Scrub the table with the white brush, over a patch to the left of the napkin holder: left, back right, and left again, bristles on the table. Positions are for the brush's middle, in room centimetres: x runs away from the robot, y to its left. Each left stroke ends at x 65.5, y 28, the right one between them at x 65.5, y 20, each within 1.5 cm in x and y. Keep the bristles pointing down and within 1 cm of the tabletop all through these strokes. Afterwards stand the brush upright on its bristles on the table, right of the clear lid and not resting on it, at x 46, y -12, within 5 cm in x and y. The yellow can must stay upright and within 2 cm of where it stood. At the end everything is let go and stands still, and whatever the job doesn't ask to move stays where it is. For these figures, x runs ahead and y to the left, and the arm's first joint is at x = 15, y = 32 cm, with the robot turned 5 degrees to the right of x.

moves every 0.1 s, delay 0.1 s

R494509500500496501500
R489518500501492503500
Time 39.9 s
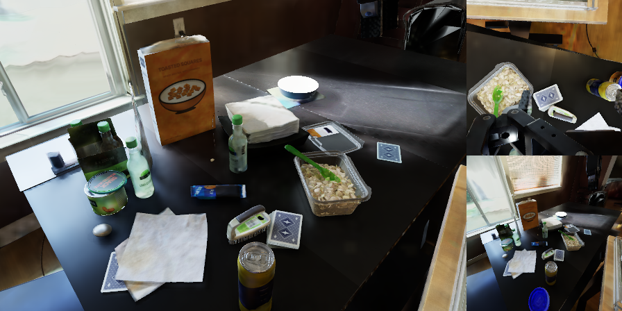C538 R548534351514595474440487421084e637450305

R481530500502486504493
R475539500503482505493
R477536500503483505495
R477537501503482505500
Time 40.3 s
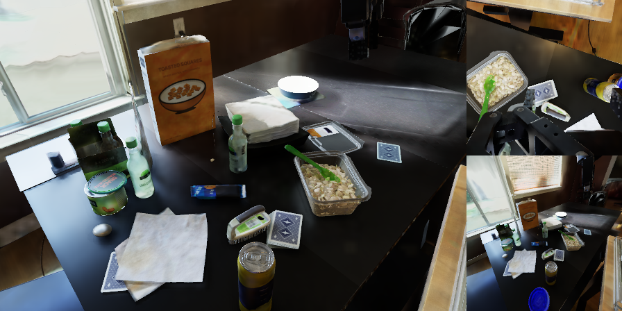C538 R543541350513596476450485414077e635449307

R476538503503481506500
R478535504503482505500
R478537504503481505491
R476539504504480506491
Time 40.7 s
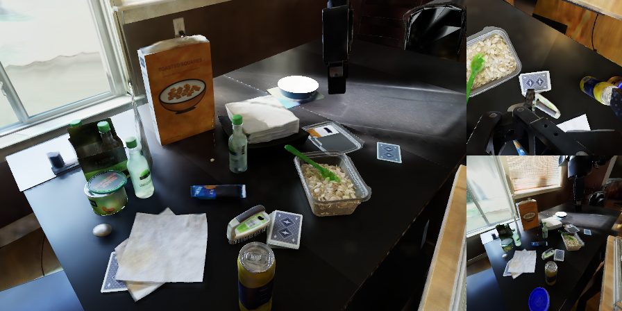C538 R536552350512597479466484407076e629447311

R478536504504482505493
R477538503504481505500
R475539504504480506500
R477535504504481506500
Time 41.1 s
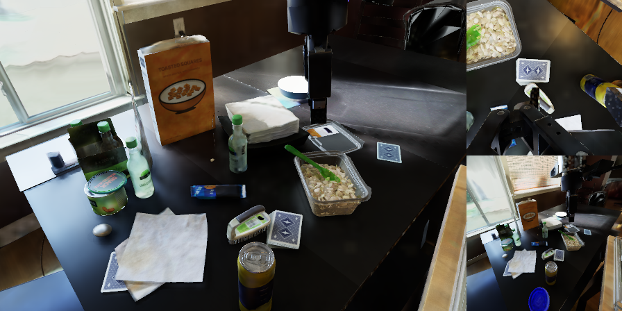C538 R529562351510598484484485402068e622446315

R476537504503481505491
R475539503504480506491
R477536503503482505494
R476538503503481505500
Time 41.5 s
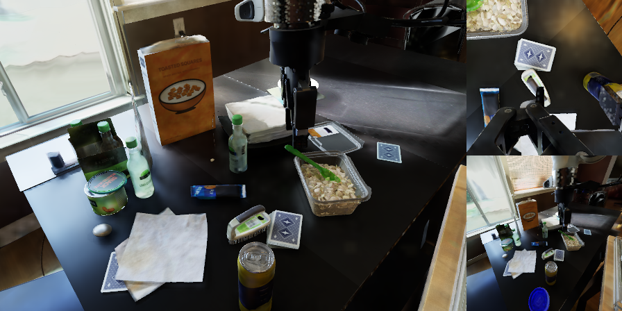C538 R523573352507599488502487401059e613446320

R475539503503480506500
R476535504504481506500
R475537503504481506500
R473539503504480506500
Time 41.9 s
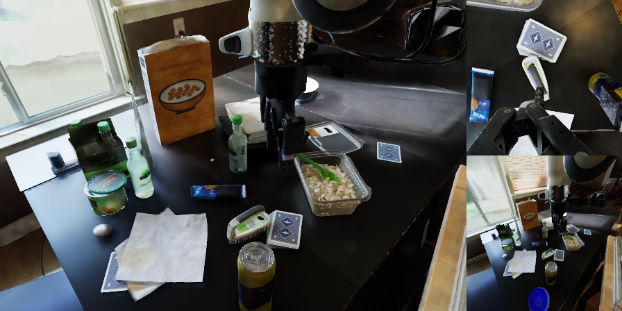C538 R517584352503600491520490403059e602447324

R474535502503481506500
R472536502503481506500
R472535503503481506500
R472533503503483505500
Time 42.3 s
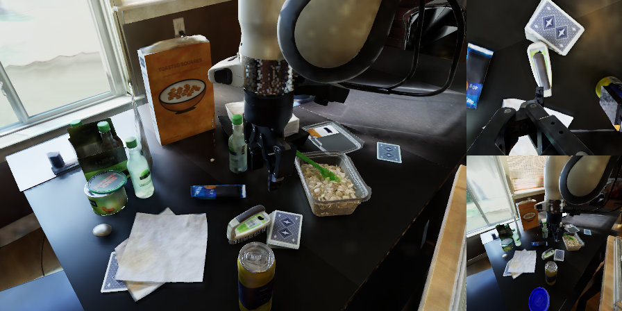C538 R511595352499600494538494408059e592449328

R477525503502487504500
R479521503501490503500
R481517503501492503500
R482514503501493503500
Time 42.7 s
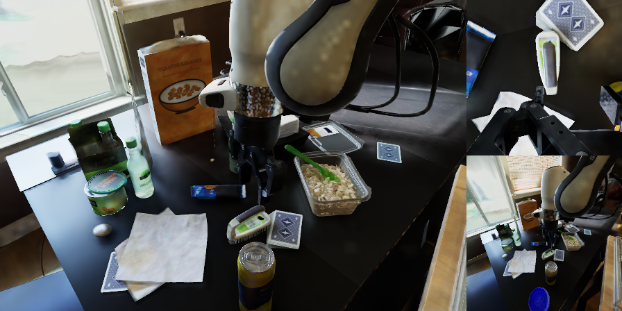C538 R506603353497600495549497413059e583453331

R484513502501495503500
R486511502501495503500
R487510502501496502500
R488509503501496502500
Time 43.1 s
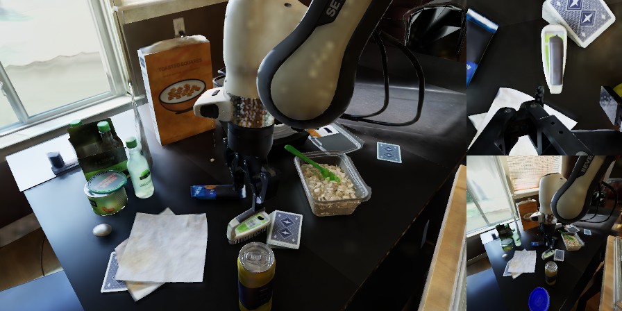C538 R504607353497600495552497415059e579455333

R487508503502496502500
R488508503502496503500
R489505502501497502500
R491503502501497502500
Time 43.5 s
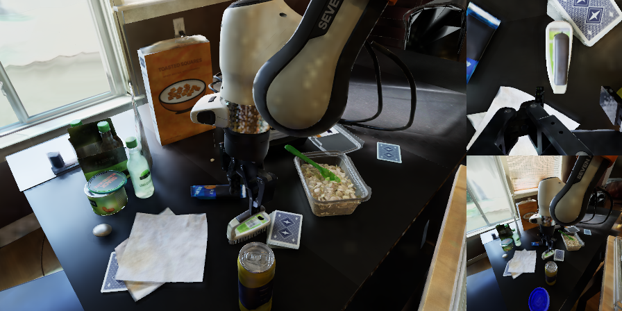C538 R502609353496600495554498416059e576457334

R492501502501498502500
R493499502501498502500
R494499502501498502500
R494499502
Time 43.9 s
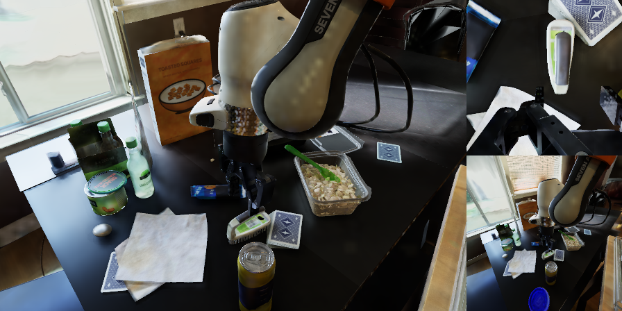C538 R501610353496600495554498416059e575457335

R495499501
R497500501
hold
hold
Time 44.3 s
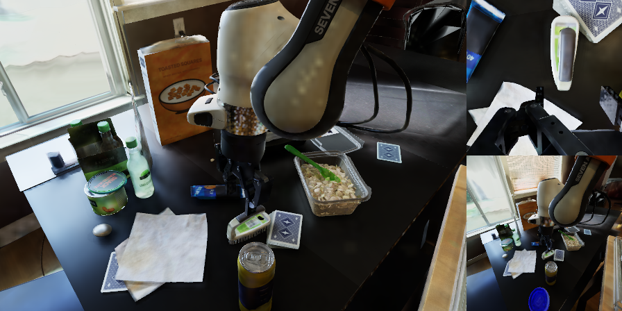C538 R500610353495600496556500417059e575457335

hold
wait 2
R501513501500502500500
R502524502500503500500
R502525502500503500500
